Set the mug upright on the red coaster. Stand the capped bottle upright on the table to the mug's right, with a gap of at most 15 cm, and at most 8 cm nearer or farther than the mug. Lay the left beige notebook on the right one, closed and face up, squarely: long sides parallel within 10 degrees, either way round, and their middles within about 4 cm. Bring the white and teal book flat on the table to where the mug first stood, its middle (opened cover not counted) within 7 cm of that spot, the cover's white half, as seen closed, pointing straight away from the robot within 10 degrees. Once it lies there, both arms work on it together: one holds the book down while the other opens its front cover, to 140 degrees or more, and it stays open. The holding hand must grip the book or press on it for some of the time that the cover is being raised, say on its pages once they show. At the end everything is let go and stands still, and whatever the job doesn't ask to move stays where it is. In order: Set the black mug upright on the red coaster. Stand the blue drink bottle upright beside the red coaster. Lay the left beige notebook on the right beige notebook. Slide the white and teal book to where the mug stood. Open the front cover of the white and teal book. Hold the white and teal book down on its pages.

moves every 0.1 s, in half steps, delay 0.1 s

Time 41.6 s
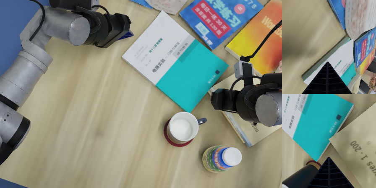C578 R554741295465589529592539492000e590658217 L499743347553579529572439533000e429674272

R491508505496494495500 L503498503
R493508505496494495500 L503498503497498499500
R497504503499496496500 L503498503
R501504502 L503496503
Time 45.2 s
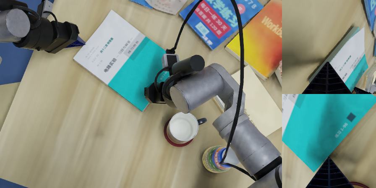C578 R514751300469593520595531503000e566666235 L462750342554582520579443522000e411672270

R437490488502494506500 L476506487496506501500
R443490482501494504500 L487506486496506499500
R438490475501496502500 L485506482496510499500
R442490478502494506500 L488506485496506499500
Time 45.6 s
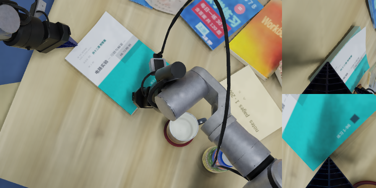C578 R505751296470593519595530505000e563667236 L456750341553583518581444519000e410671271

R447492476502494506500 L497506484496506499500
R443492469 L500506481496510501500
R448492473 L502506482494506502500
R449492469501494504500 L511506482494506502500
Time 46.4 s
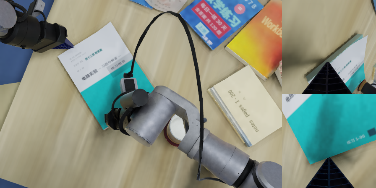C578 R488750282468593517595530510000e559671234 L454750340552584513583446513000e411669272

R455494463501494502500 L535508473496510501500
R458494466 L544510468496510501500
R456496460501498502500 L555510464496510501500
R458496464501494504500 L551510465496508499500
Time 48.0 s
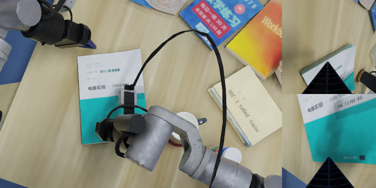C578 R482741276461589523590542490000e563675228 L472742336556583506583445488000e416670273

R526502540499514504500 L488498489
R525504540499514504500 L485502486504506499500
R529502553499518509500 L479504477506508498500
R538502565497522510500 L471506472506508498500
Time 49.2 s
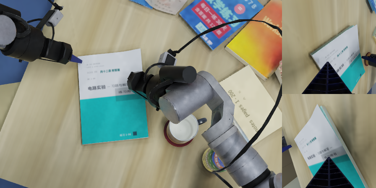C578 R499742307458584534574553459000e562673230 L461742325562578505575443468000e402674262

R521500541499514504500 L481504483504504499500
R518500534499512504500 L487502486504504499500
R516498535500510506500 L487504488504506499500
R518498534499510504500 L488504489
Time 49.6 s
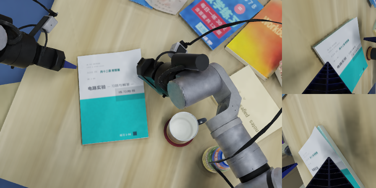C578 R503743316459583538568556452000e560671233 L458742321563577505573443463000e399675259

R514500527499510504500 L488502489502502499500
R510498522499508504500 L490502491502504499500
R510500516499506503500 L493502492
R507498514 L494502494
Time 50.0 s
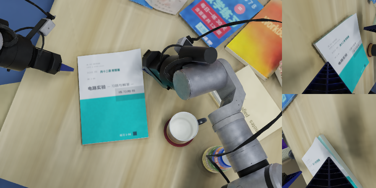C578 R506743321459582540563557448000e558670235 L456742319564577504572443460000e397675257

R507498514501504502500 L492504494502502499500
R507498514501506504500 L494502494
R507498514501506504500 L494502494
R503498509e503488509 L494502496
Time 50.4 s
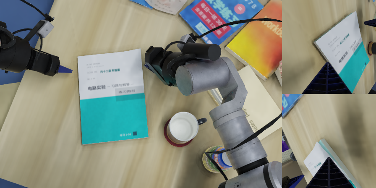C578 R508743323459582541561558446000e558669237 L455742318564577504571443458000e396675256

R500498506e505488509 L497502497
R507502502
R504502501
R504500501
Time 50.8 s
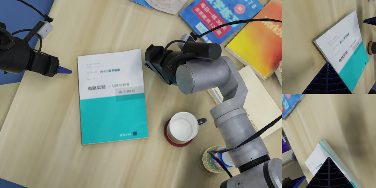C578 R507743324459581542560558446000e558668237 L455742318564577504571443458000e396675256

hold
hold
hold
hold
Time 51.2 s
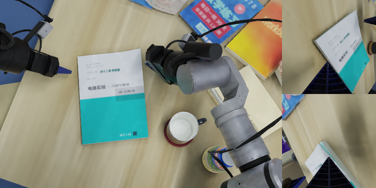C578 R508743324459581542560558446000e558668237 L455743318564577504571443458000e396675255

R497528491494504500500 L503528497
R491558480487508500500 L508556493
R490548482490506501500 L509548490
R486518490 L514516497
R478502497 L524500502
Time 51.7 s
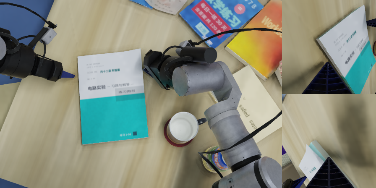C578 R507750322460583539558555440000e554669238 L455750317564577504571443459000e399677255

R475498496 L525498500
R482498498 L517498500
R485498494498488501500e494486515 L519496500501506497500
R490498491498478501500e490478520 L521496499501508497500
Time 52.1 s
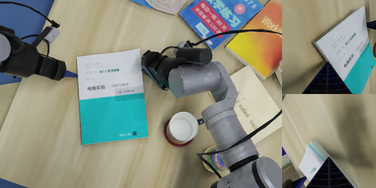C578 R505750322461583539559555441000e554669238 L457750317563577504572444459000e400677256

R500498481497476499500 L531496498499506498500
R506498475496478499500 L536496494499506498500
R514496468496478501500 L546496492499506498500
R519496464498478501500 L552496492499506498500
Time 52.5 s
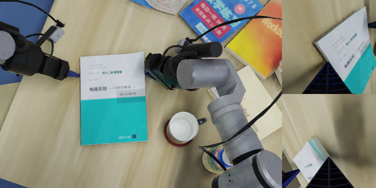C578 R508751318457585531569553450000e554666240 L460750317562578502571445456000e402677258

R519496464498478501500 L554494492501508497500
R517496464498478501500 L552494492501508497500
R517494464498478501500 L554494492499508498500
R517494462498478501500 L556494489499506498500
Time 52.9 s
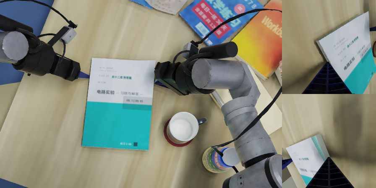C578 R515751311454586523577551462000e559666239 L467751316561579500570446454000e405678259

R516494461499478503500 L556494489499506498500
R514494461499478503500 L555496487501508497500
R503494478499486503500 L539496491501506497500
R498494482499490503500 L535496490
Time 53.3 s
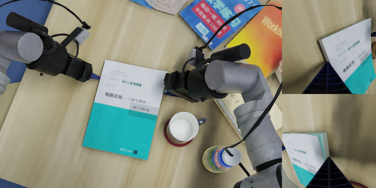C578 R521751303452587515582550473000e564665237 L475750315561579498569446451000e409679261

R501494478499488503500 L539496491499504496500
R501494478501488502500 L541494490499506496500
R498494482501490502500 L535494490
R495494485501488502500 L530496489499504498500
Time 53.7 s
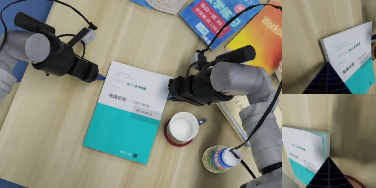C578 R524751299452587511584549479000e566665236 L479750315561579498568446450000e411679261

R494494487499488503500 L528496490
R494494489499490503500 L528494490499506498500
R495494491501490502500 L528494490499506498500
R492494494501492502500 L526496491
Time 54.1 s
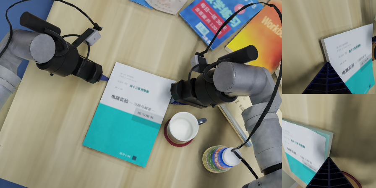C578 R526751296452587507586549485000e567665235 L481750314560580497568447449000e412679262

R491496499 L519496493
R492496501 L513498494
R492496501 L511498494
R492496501 L513496494
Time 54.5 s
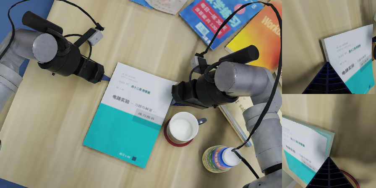C578 R526751295451587506586549487000e567665235 L482750314560580496567447449000e413679262

R492496501 L513496494
R492496501 L513498494
R492496501 L513496494
R492496501 L511496494
R492496501 L511498494
R492496501 L511498494
R492496501 L511496494
R492496501 L511496494
R492496503 L511498494
R492496503 L511498494
R492496503 L511498494
R494498502499496485500 L511496494
R496498499498494469500 L511496494
R497500499498490463500 L511498494
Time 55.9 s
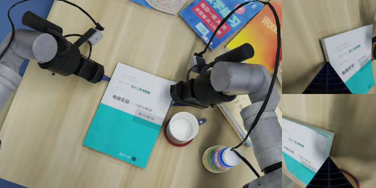C578 R526751295458591504590542486000e566664236 L482750314560580496567447449000e413679262

R497500499496488463500 L511498494
R496494499497492478500 L511498494
R494490500500496494500 L511498494
R494484502 L511498494
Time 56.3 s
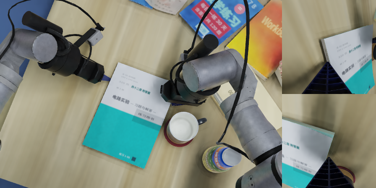C578 R527750294477597500597523490000e563661241 L482750314560580496567447449000e413679262

R495476504 L509498495
R491470505506494513500 L509498495
R489466506510490524500 L509498495
R487464506510490528500 L509498495
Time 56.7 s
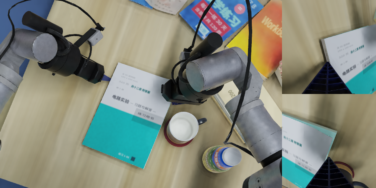C578 R526745294472596501596528494000e567660239 L482750314560580496567447449000e413679262

R486462509509490526500 L509498495
R482458510511490526500 L497494497
R478456510512490528500 L483492500
R478464510510492524500 L476484474498496494500
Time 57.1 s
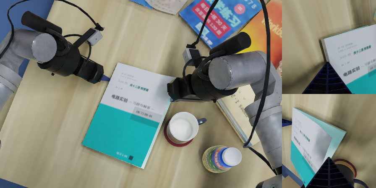C578 R524737296454588504589546505000e572660236 L481750314560580496567446449000e411679261

R488474508506494517500 L474478450499492490500
R492478507505494515500 L471480434498492488500
R499488504503496508500 L472490461501494496500
R499490503 L472490463501492496500
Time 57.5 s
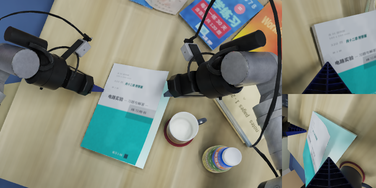C578 R519730297441581506581558513000e573660235 L477746304566575497565441452000e402681251

R495486504 L468484452501490491500
R492480507 L459486438499490492500
R498488505 L472488463501492496500
R503496503 L474488462501492496500
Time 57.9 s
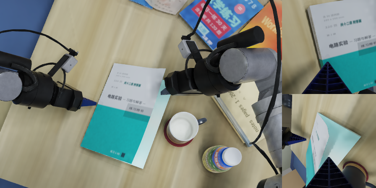C578 R517727298441580506580558513000e573659236 L472743294571571501564436457000e394682238

R506502500 L470484451500490494500
R506504500e497508497 L462486439497490492500
R509504501 L472490463501494496500e488494441
R508506499 L472490463501492496500e493492437
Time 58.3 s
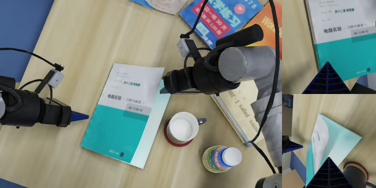C578 R516726298441580506580558513000e572659236 L468739284575566505562432461000e389680224

R510508499 L470484449499490492500
R508504499 L463486437499490492500
R506502500 L476492462501492496500
R504502501 L487496458498490494500
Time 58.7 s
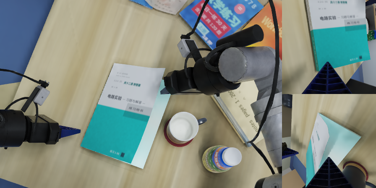C578 R517726298441581506581558513000e572660236 L463736273578561509560428465000e387677209

L495492443499488490500
L492496448497490492500
L515504459499490492500
L538512457500488489500
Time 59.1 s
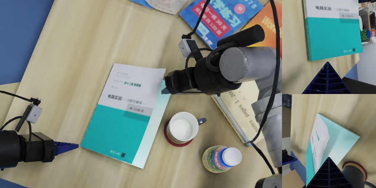C578 R518727298442581506581557512000e572660236 L463734264582556515557424470000e389674196

L539514455497490491500
L543516464497492492500
L552520467499492492500
L556522461499490492500
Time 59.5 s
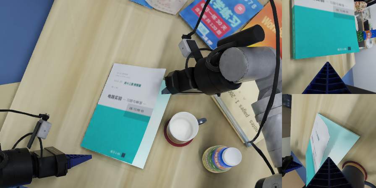C578 R518727298442581506581557513000e572660236 L473736256585549521553419474000e397674187

L533518474499494496500
L536518475496494495500e506496492
L550522472497492492500e509498490
L558524459497492491500
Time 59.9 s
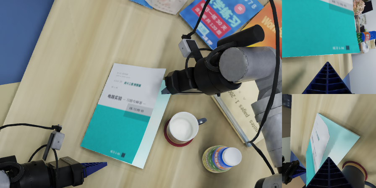C578 R518727298442581506581558513000e572660236 L483739251586544526550416478000e403675183

L547518494498494494500
L534512526e491522535
L528506550e475530557
L524506551
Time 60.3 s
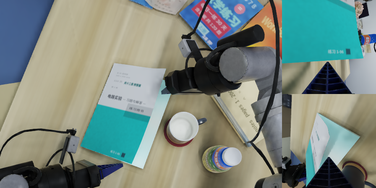C578 R518727298442581506581558513000e572660236 L493741253587540529547413481000e405677184

R511524500503504503500 L507486533
R521548499506508504500 L489466512
R523564498504512505500 L483466506e464482506
R520556504504510505500 L485478505e465486510
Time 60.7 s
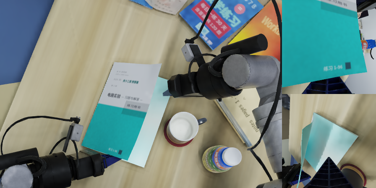C578 R520733298440579510580559512000e572663233 L494737259587540528546413481000e403679190

R510536503503506503500 L490490501
R501528508503506503500 L494492500
R494528513503504503500 L492494501
R494530508501504502500 L490496501
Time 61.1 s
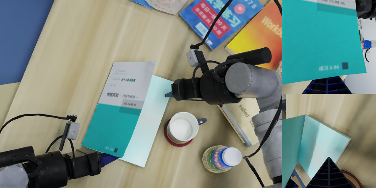C578 R521741299438577514579561510000e571666231 L493733259587540528546413481000e399678191

R496522508501504502500 L490498501
R498516507503504501500 L492500501
R498512507 L492502501
R499512503 L494504500
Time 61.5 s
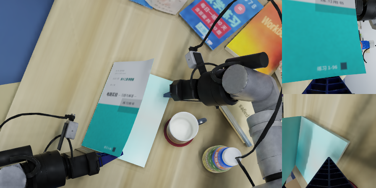C578 R520746300438577516578562509000e568668232 L492732259587540528546413481000e398677190

R501512504 L494504500
R501506504 L494504500
R501504504 L494506500
R500508506 L496504499
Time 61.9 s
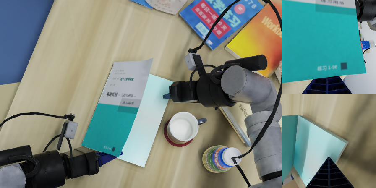C578 R520748300438577516578562509000e567668232 L492732259587540528547414480000e398677190

R499508504 L497504499
R501506502
R500500500500500500500 L500500500
R500500500
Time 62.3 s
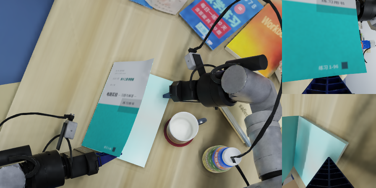C578 R520748300437576517578562509000e566668232 L492732259587541528547414480000e398677190

R502492499
R503492501
R503496501
hold
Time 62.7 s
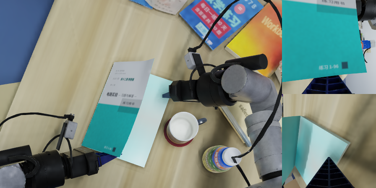C578 R520747300437576517577563509000e567668232 L492732259587541528547414480000e397677190

hold
R504502501 L482476508501496504500
R503504501 L465454514505492507500
L470458512506494506500
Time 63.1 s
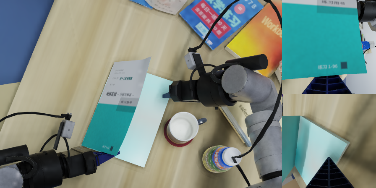C578 R520747300437576516578562509000e567668232 L489729260585543530549415481000e396675189

L465462514505494507500
L452460519503492509500
L459468516503494508500
L457474517505494507500
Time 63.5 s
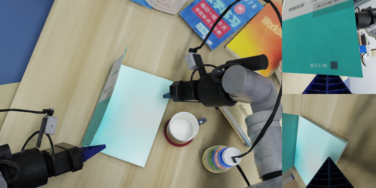C578 R520748300437576516578562509000e567668232 L481721264581546535555418481000e392669186

L445476523505492509500
L454480520503492508500
L452488521503492508500
L438494524503492509500
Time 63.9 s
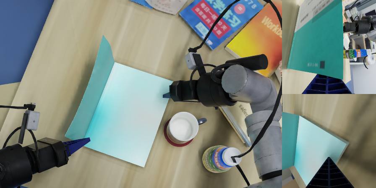C578 R520748300437576517578562509000e567668232 L471717268577550541560422482000e389664184

L448496520503494509500
L450504520505494509500
L441510525505492509500
L448514520503492508500
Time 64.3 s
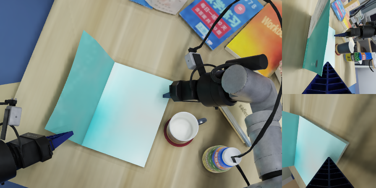C578 R520748300437576517578562509000e567668232 L460716272571553546566427483000e386660183

L452522519503492508500
L444532522503492509500
L453526518501494508500
R503478501500500500514 L450506503499496504514e500488489
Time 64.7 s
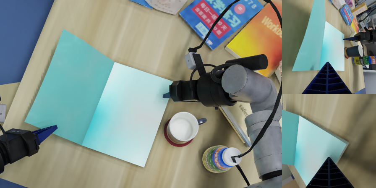C578 R520748300437576517578562509000e567668232 L450721276566556550571431485000e385658183

R504454501500500500507 L437492490500498500508e500476481
R506456500 L441496489
R511440496502500499522 L461474492499498503524
R519418493500500500524 L478448493501500502526
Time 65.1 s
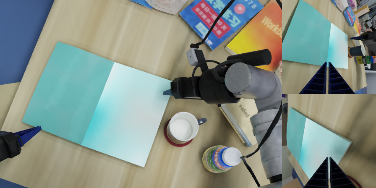C578 R520739301437576517578562508010e571666231 L439719275565557551572432486012e384654181

R523402494502498499540 L483436493500500500540
R521398495502498499533 L483436493500500500529
R514438497502498499521 L490464497501500502516
R504482499500498500506 L497490499
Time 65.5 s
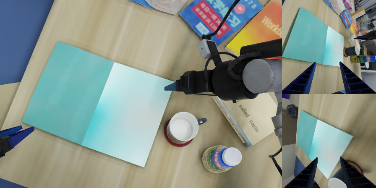C578 R525721300437576517578562509057e579661228 L436708274564557551572432486058e383646178

R501500496
hold
hold
hold
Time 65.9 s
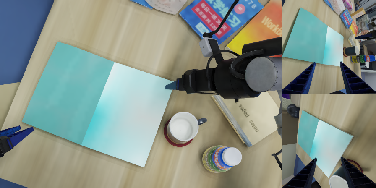C578 R525720300437576517578562509059e580660229 L436707273564557551572432486059e383645178

hold
hold
hold
hold
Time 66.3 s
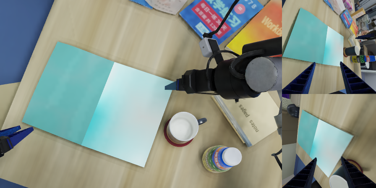C578 R525720299437576516578562509059e580660229 L436707274564557551572432486059e383645178

hold
hold
hold
hold
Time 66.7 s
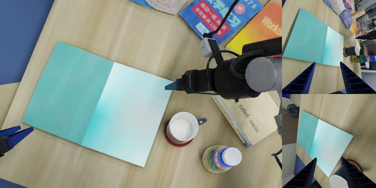C578 R525720299437576516578562509059e580660229 L436707274564557551572432486059e383645178

hold
hold
hold
hold
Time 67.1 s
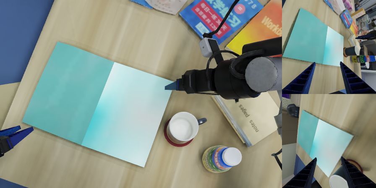C578 R525720299437576516578562509059e580660229 L436707274564557551572432486059e383645178

done
